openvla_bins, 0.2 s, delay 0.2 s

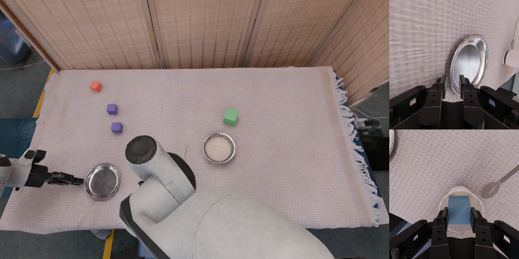R -115 176 745, -1 41 91, 84 -49 23, 31. L -446 197 806, 70 31 64, 71 -29 -64, 20. Camera 858, 0 -39 -92

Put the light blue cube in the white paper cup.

128 128 128 128 128 128 0 128 128 128 128 128 128 61
